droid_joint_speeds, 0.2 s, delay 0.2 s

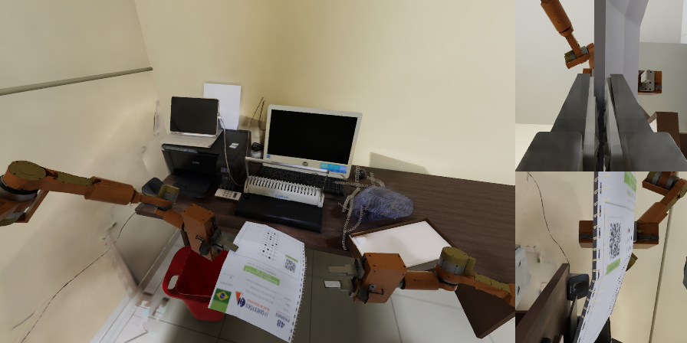R joints 138 -39 -142 -99 -13 -39 -16, 477 -186 142, 1 100 0, 0 0 100, 57. L joints -3 63 31 -64 150 79 -137, 531 69 177, -50 -86 4, -3 -3 -100, 1. Base. Camera 162 0 684, 82 1 -57, 2 -100 1

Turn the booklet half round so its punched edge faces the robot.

[0.16, -0.23, -0.13, -0.10, -0.17, 0.39, 0.16, 0.40, 0.00, 0.00, 0.00, 0.00, 0.00, 0.00, 0.00, 1.00, 0.000, 0.000, 0.00]
